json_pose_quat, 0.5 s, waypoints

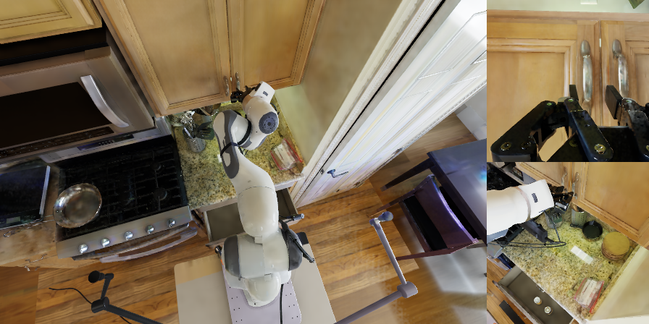R 701 -118 633, 88 3 -47, -3 100 0, 38. Camera 4 59 1400, 42 -11 -90, -25 -97 0
{"arm": {"position": [0.701, -0.118, 0.633], "rotation": [0.516, -0.012, 0.857, 0.010], "gripper": 0.038}}

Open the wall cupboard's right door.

{"arm": {"position": [0.738, -0.114, 0.612], "rotation": [0.514, -0.014, 0.858, 0.011], "gripper": 0.039}}
